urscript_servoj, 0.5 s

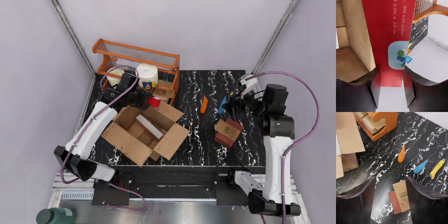R joints -6 59 81 -54 -36 -20, 263 -238 352, 75 52 -42, 57 -82 1, 49. L joints -27 83 91 -59 -3 -92, 322 111 285, 58 -24 -78, 71 -32 63, 36. Camera -159 2 975, 51 3 -86, 1 -100 -2
servoj([-0.1004, 1.0301, 1.4179, -0.9410, -0.6298, -0.3452]) # right
rq_move(115) # right
servoj([-0.4789, 1.4445, 1.5839, -1.0364, -0.0511, -1.6092]) # left
rq_move(152) # left

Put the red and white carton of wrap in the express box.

servoj([-0.5682, 1.4023, 1.6259, -1.4080, -0.1236, -1.6644]) # left
rq_move(255) # left
